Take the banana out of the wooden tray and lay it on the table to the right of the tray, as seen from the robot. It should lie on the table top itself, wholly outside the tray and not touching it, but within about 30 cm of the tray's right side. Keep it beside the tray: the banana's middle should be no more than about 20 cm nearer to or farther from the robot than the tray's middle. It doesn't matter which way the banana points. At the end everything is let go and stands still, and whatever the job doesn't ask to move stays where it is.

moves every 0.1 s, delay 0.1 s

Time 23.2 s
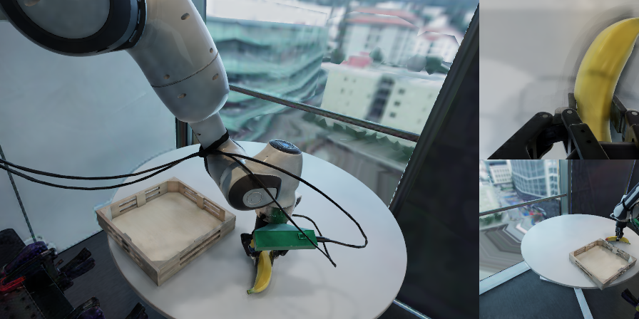C528 R529651376501600500401501489033e451506339

R497500499
R497500499
R497500499
R497500499
R497500499
R497500499
R497500499
R497500499499500501534
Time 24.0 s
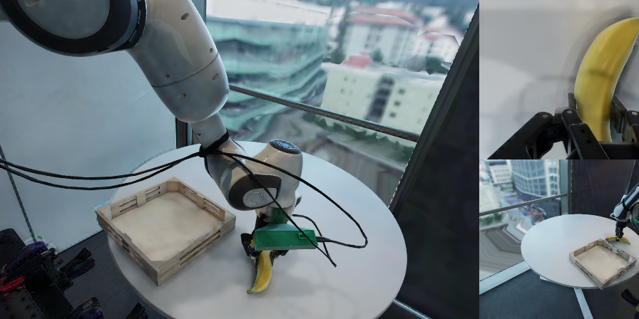C528 R529651376501600500401501489033e451506339

R497500499499500501534
R498500499500500501534
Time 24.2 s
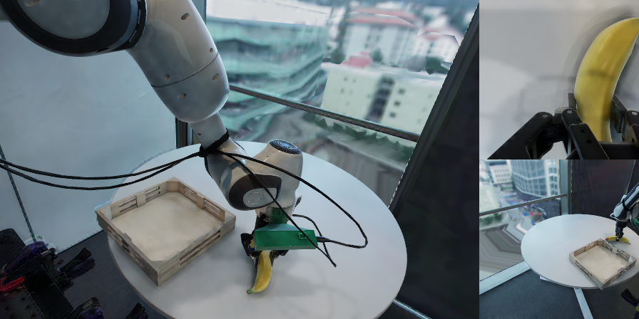C528 R528651376500600500401500489037e451506339

R501498500500500499526
R503493501500500499517
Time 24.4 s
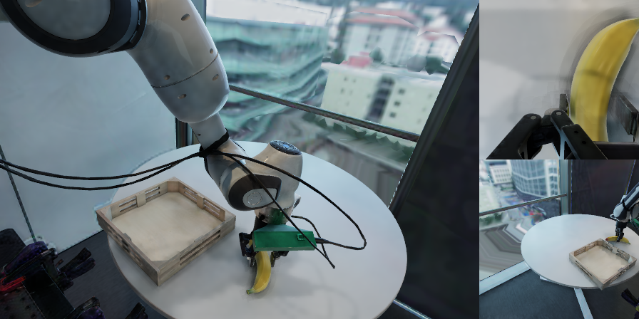C528 R527651376499600499401499489054e452506339

R503489501500500499508
R503471501500500499518
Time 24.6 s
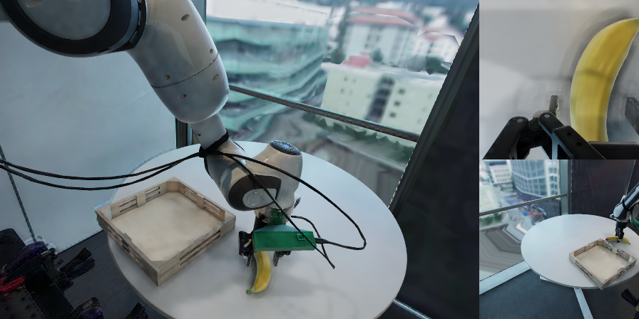C528 R527651376499600499401499489066e451506339

R503453500500500499518
R502435499500500499516
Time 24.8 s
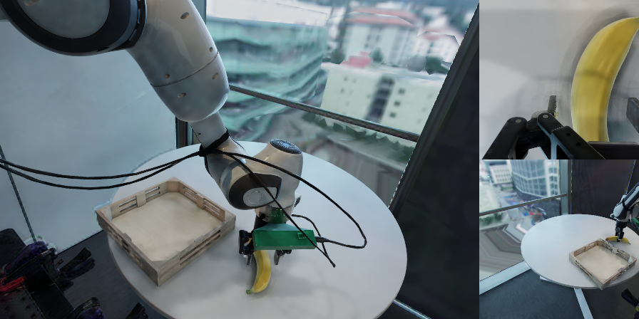C528 R528649376499600500401499489073e451505338

R500424498500500499507
R496433495
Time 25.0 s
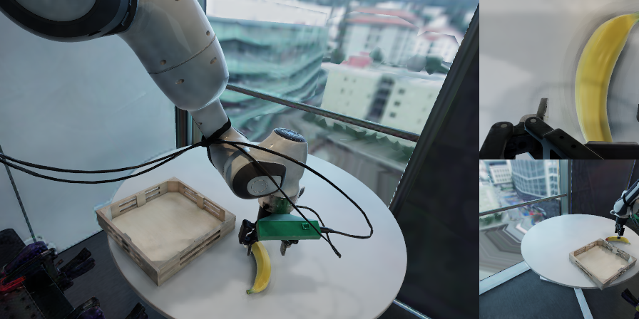C528 R529642378499600500401499489084e449501337

R493446492
R492467490
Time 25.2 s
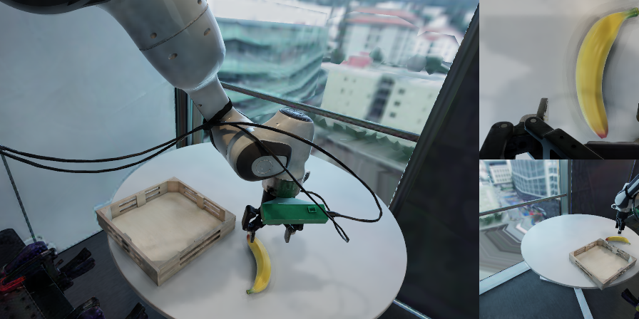C528 R530632378499600501401500489084e446495335

R493484490
R495494491
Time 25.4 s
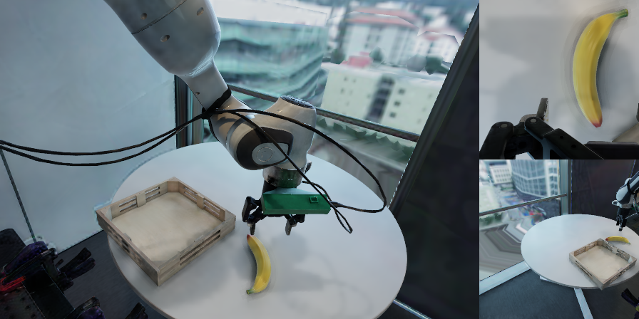C528 R529627378499600502401499489084e444492334

R496497492
R498496493
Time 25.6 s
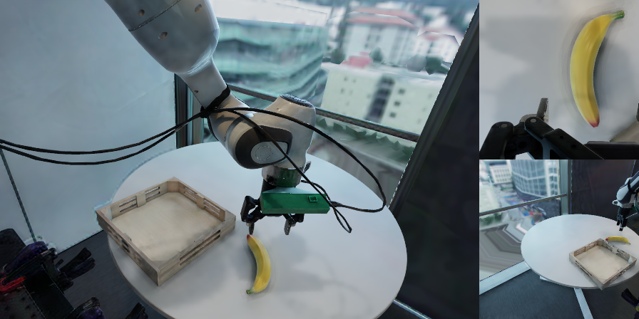C528 R529627378499600501401499489084e444492334

R500495493
R500494494
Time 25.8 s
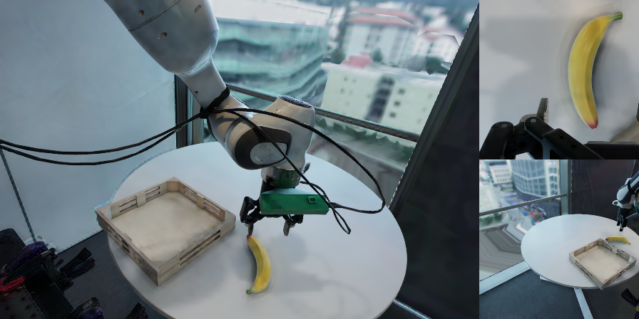C528 R528627377499600501401499489084e443492334

R500495495
R500496497
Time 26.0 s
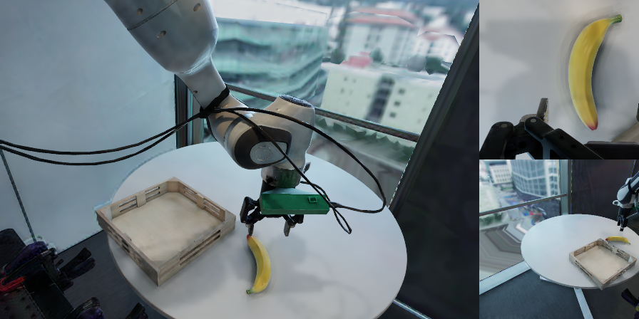C528 R528626376499600500401499489084e443491334

R500498499
hold
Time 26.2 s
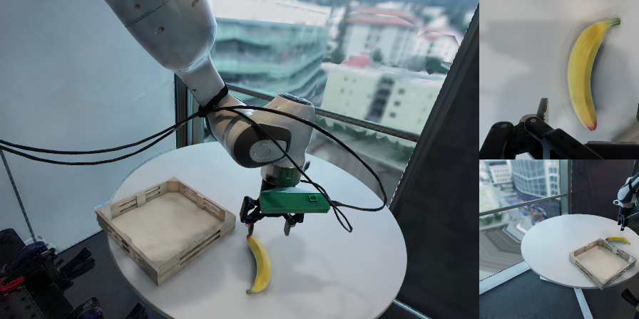C528 R528625376499600500401499488084e443490334

hold
R501502501
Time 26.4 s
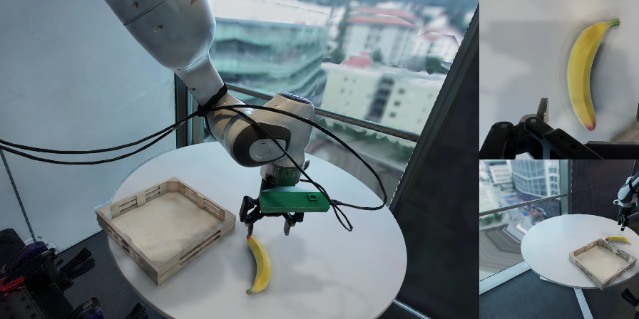C528 R528625376500600500401500488084e442490334

R502502501
R502501501
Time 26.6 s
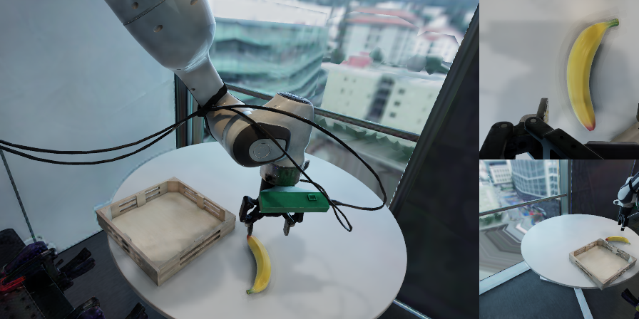C528 R528625376500600500401499488084e442490334

R502501501
R502501501
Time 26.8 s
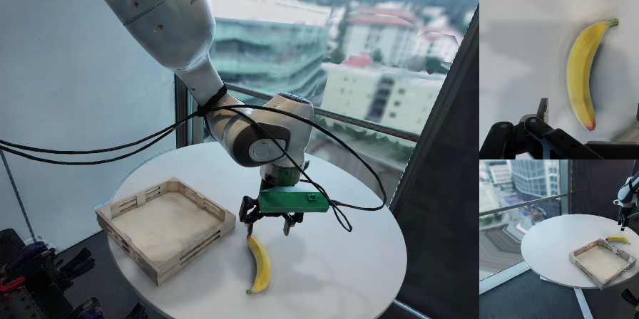C528 R528625376500600500401500488084e442490334

R502501501
R501502501
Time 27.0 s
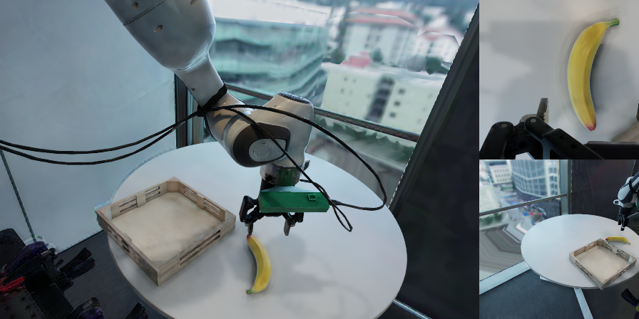C528 R528625376500600500401500489084e442490334

R501502501
hold
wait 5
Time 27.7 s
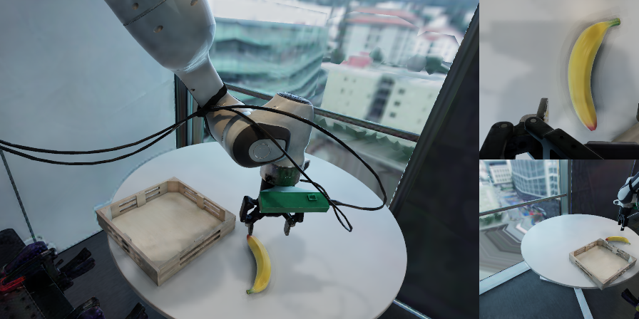C528 R528625376500600500401500489084e442490334

hold
hold
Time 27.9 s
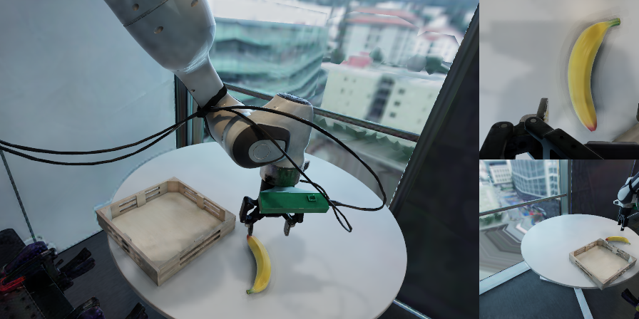C528 R528626376500600500401500489084e442490334

hold
hold
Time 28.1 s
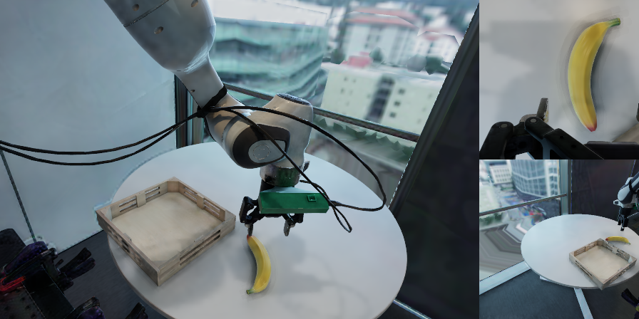C528 R528626376500600500401500489084e442490334

hold
hold
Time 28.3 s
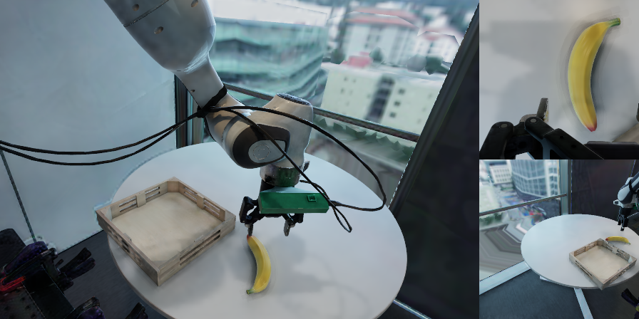C528 R528626376500600500401500489084e442490334

done
